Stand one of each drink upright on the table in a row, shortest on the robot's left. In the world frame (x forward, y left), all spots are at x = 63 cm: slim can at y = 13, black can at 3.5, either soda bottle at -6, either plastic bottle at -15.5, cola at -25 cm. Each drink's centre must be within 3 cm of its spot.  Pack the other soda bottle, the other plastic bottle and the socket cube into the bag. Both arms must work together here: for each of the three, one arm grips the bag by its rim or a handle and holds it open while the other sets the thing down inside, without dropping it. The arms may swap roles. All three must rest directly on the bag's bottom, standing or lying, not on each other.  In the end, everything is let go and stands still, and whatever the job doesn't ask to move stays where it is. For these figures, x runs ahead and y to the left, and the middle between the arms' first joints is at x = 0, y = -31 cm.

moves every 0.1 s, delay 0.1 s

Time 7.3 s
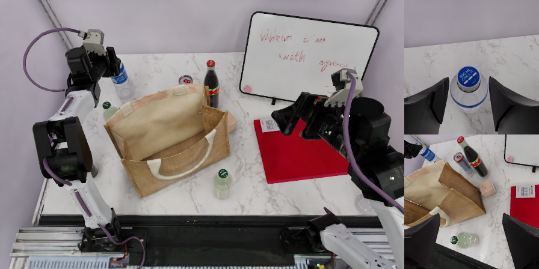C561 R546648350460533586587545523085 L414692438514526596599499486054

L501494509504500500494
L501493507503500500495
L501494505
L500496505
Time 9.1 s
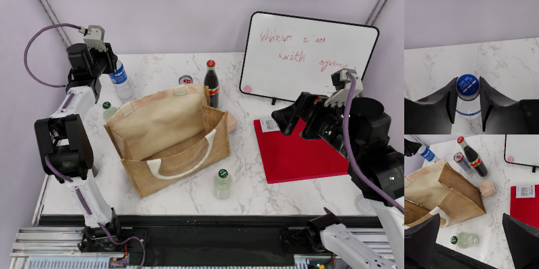C561 R546648350460533586587545523085 L414691441513527595599498487028

L500470500506500501490
L501469500507501501490
L501469500507501501490
L501469500507501501490
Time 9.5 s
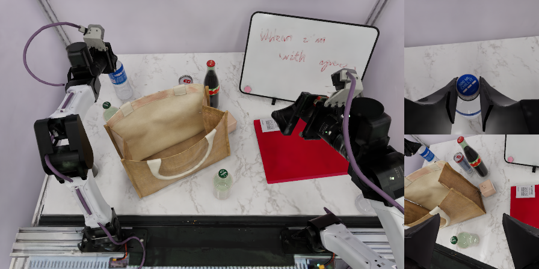C561 R546648350460533586587545523085 L414691440513529595599498487028

L501469500507501501490
L501470501507501501490
L501471501508501501490
L501471501508501501490
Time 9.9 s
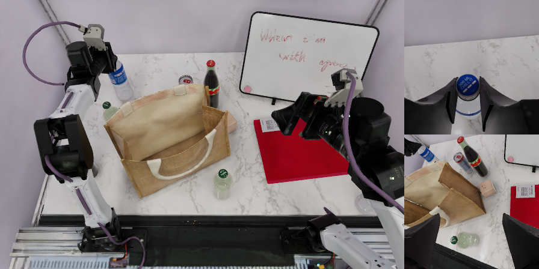C561 R546648350460533586587545523085 L414691440513530595599498487028

L500472501508501501490
L500473501508501501490
L501474501508501501490
L500478501507500501490
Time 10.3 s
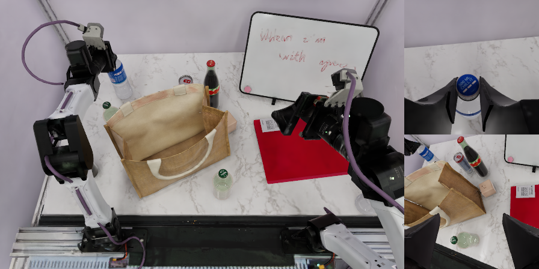C561 R546648350460533586587545523085 L414688440513529595599498487028

L500486502505500501490
L500494503503500501490
L500501502
L500505501
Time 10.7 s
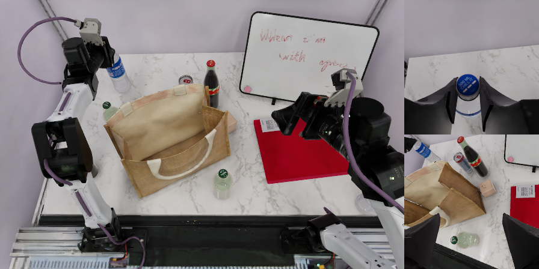C561 R546648350460533586587545523085 L414682441513523596599500487028

L500506501
L500507501
L500506501
L500506501
L500506501
L500506501
L500506501
L505505502499501500490
L510505503499502500490
L522504507499504500490
L532503510499506500490
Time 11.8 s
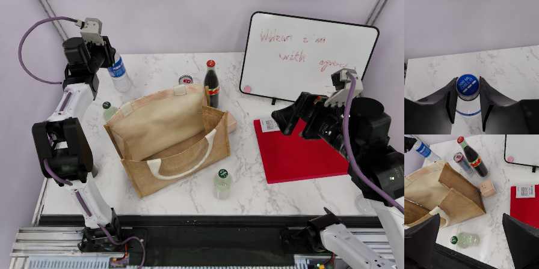C561 R546648350460533586587545523085 L416682441514522596599500486028

L547502515499509500490
L557505519498511500490
L565511520496512500490
L570518519494513500490
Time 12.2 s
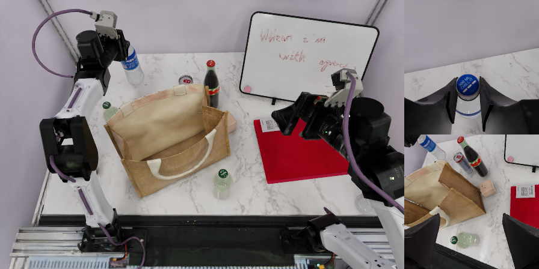C561 R546648350460533586587545523085 L431677445524518595597501476028

L566524516493512500490
L561527514492510501490
L548529512492508501490
L539529511492506501490
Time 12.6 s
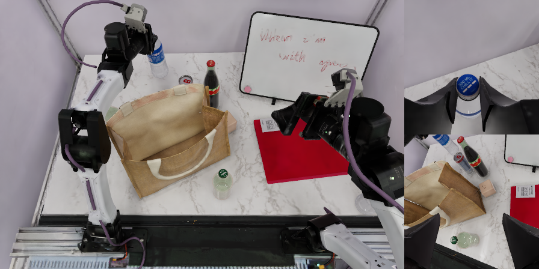C561 R546648350460533586587545523085 L454677450538517591592501462028

L525531509493504501490
L516534507493502501490
L506536504494500501490
L501536503494499501490
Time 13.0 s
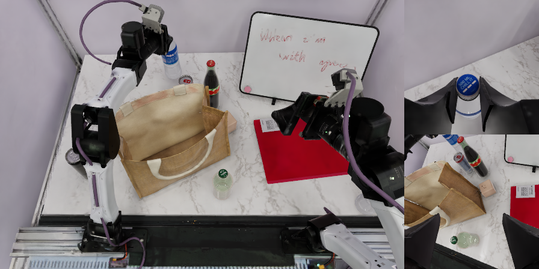C561 R546648350460533586587545523085 L465682452543519588590500456028

L497532503496499501490
L496530502496499501490
L496530502496499501490
L496530501496499501490
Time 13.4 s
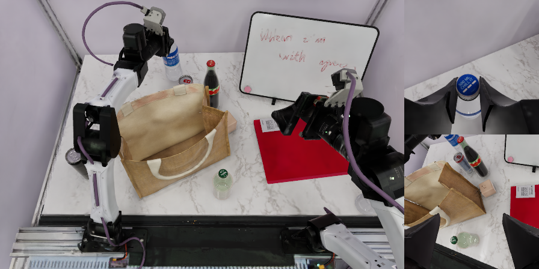C561 R546648350460533586587545523085 L465684453543520588590500456028

L496530501495499501490
L496529500495499501490
L496528500495499501490
L496527500495499501490
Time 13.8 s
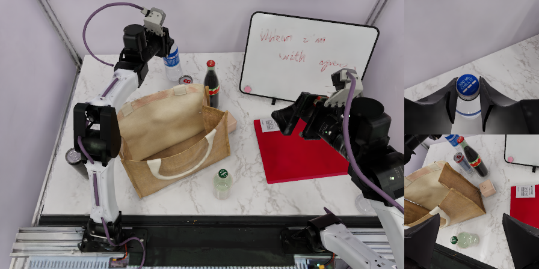C561 R546648350460533586587545523085 L465685453543519588590501456028

L496526500495499501490
L498520500496499501490
L498510500
L498503499
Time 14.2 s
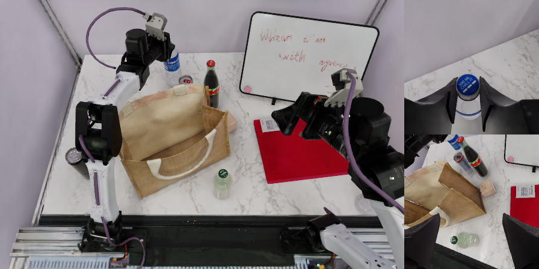C561 R546648350460533586587545523085 L465690453543522587590500456028

L498503499
L498503499
L498503499
L498503499
L499503499
L499503499
L499503499
L499503499
L499503499
L499503499498500500524
L499503499498500500524
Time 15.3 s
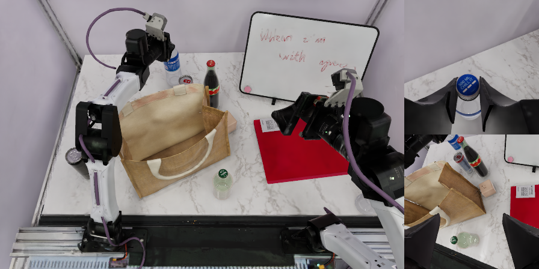C561 R546648350460533586587545523085 L465690453543522587590500456028

L499503499498500500523
L499507497496500501500
L499510497495500501500
L499510497495500501500
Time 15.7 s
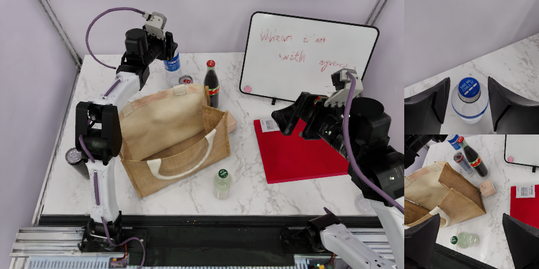C561 R546648350460533586587545523085 L465689454543519588590501456051

L499509497495500501500
L498504494496500501500
L496497491497500501500
L493485485
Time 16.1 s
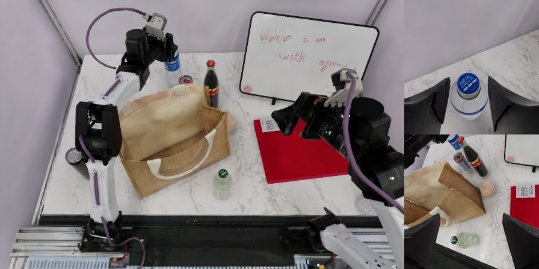C561 R546648350460533586587545523085 L465691453543522587590500456051

L489474479
L490473475499501501500
L491477476497502501500
L500494476492507504500
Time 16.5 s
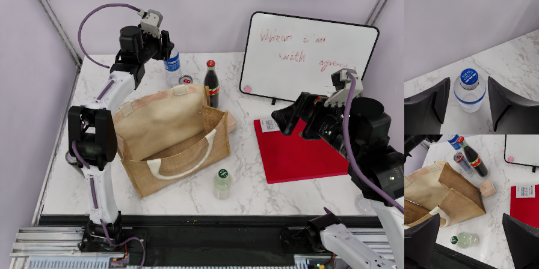C561 R546648350460533586587545523085 L462682448542522588590500457051

L508511475487511506500
L518525469482517509500
L524526464480522511500
L531528461480527513507
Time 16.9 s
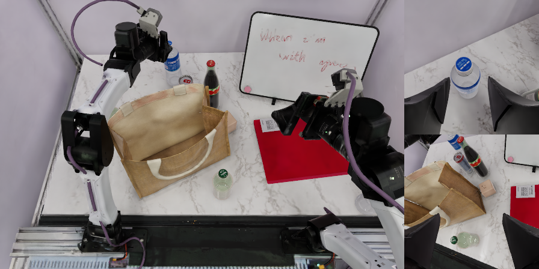C561 R546648350460533586587545523085 L463682442547533582587501451051

L536533459480530514507
L539543461481530514510
L540557463479530513506
L534563467480526512519
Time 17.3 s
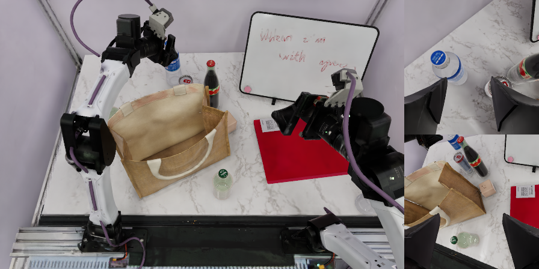C561 R546648350460533586587545523085 L469681433558547567574506432061

L527557471482523510515
L521544476486518507510
L518531481490515505500
L515524486492511502500
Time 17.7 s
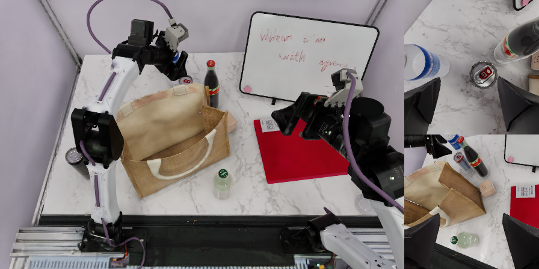C561 R546648350460533586587545523085 L475692427562561550560504420077

L513521489493509501500
L512521492494507499500
L511521494494506499500
L512520494494505498500
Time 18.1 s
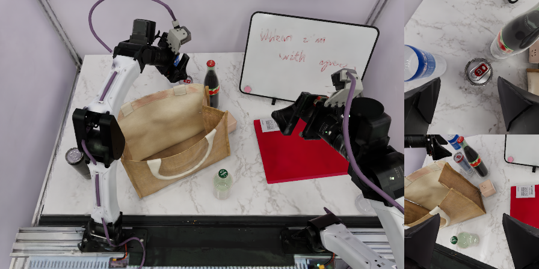C561 R546648350460533586587545523085 L475692425562563546557505418077

L512520494494505498500
L510518495494504498500
L507513496496503499500
L504506497
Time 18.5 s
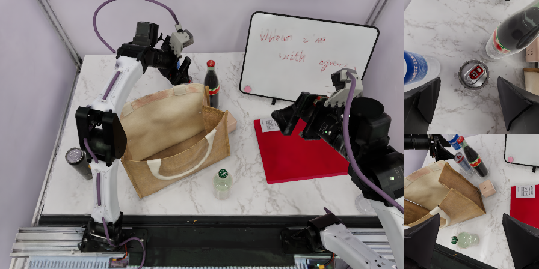C561 R546648350460533586587545523085 L478697424565564541554500416077

hold
L500497500
L499497500
L499497500
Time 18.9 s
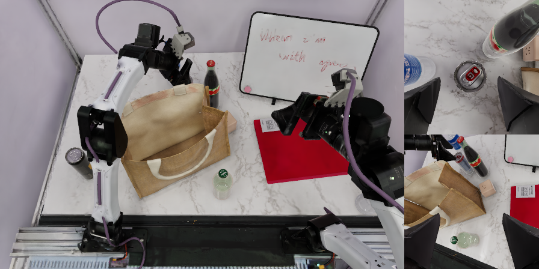C561 R546648350460533586587545523085 L479698423565565540553499415077

L499497500
L499497500
L499498500
L499498500
L499498500
L500496501
L499495501
L500495502
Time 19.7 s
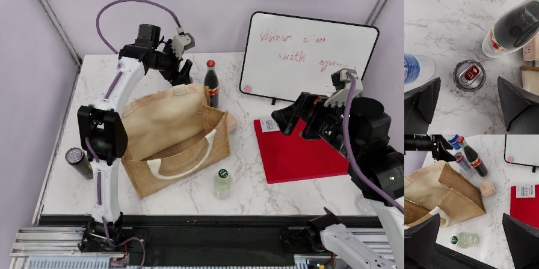C561 R546648350460533586587545523085 L478699423565565539553498415077

L500495502
L499495502502501499500
L497496502503502497500
L495497501505506494500
L493499499505509491500
L489498499507511488500
L486497500508513486500
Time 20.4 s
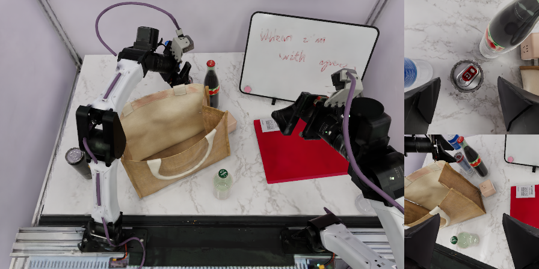C561 R546648350460533586587545523085 L478700422570561537548498412077

L488496499508513486500
L493494498508513486500
L497493497507511488500
L500493496505509490500
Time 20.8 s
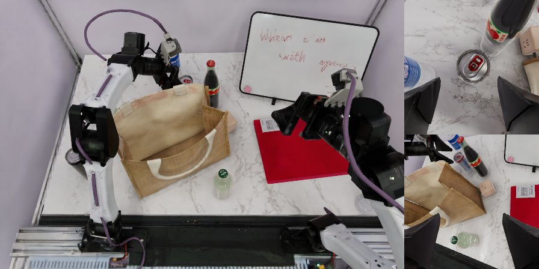C561 R546648350460533586587545523085 L474702422579551533540498408077

L500492497504506493500
L499492498503504495500
L498494498501502496500
L497495499501502497500
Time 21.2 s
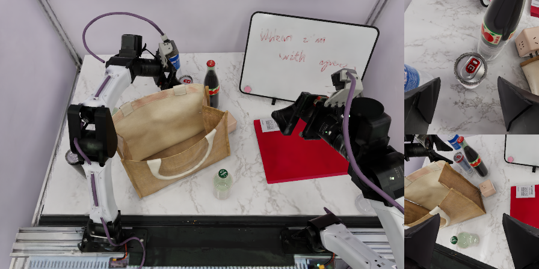C561 R546648350460533586587545523085 L474701422584545530534499406077

L496497499
L496498499
L498499498
hold
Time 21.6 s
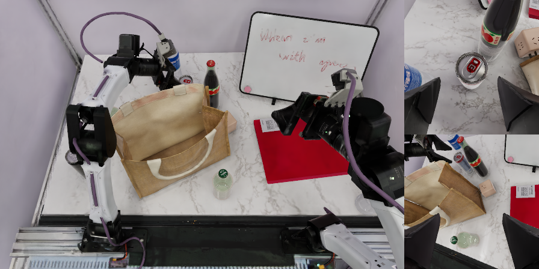C561 R546648350460533586587545523085 L473700422585543530533500406077

L501501498
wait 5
L504506501
L507510502499500501500
L512519504
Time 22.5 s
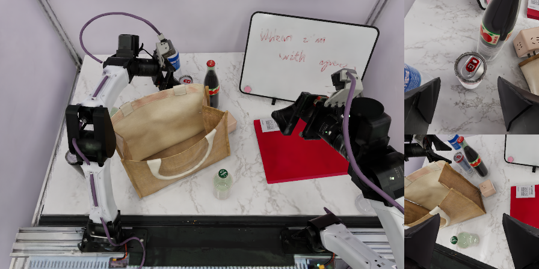C561 R546648350460533586587545523085 L473700422585543530533499406077

L516526507
L520533508
L521537510497498501500
L516538512497497501500
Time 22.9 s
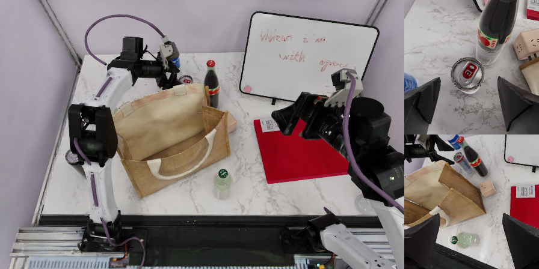C561 R546648350460533586587545523085 L477701421586541529531502405077

L511540512496496502500
L505535510495496502492
L503528509496496502492
L502524508496496502494
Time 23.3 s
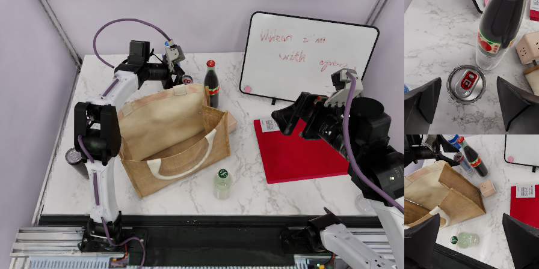C561 R546648350460533586587545523085 L481706423587541529531502405073

L502523506496497503500
L501524505495497503500
L501525505495497503500
L502522504495497502460
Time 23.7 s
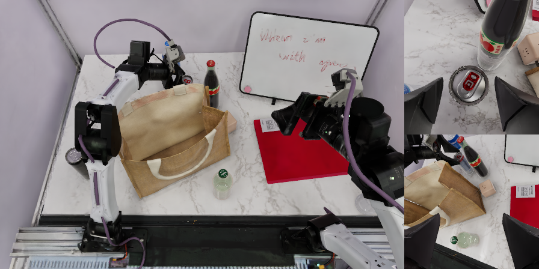C561 R546648350460533586587545523085 L481707423586541529532502405070

L501514504497498502460
L500503503499499501460
L499501502500499501460
L499501502500499501460
